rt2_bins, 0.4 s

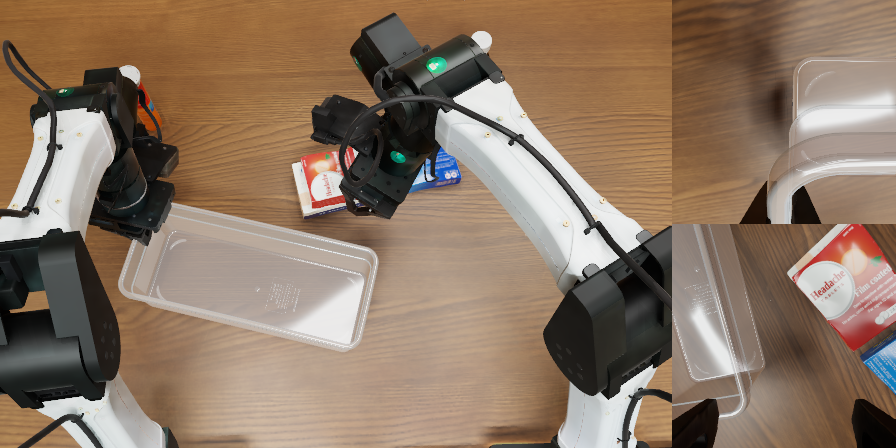R 334 -9 173, -4 30 -95, 86 -47 -19, 68. L 313 287 89, -19 4 -98, -27 -96 1, 9. Camera 28 37 923, 33 -1 -94, -3 -100 0

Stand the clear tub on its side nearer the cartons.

0 99 123 118 114 151 75 101 128 128 128 128 128 128 255
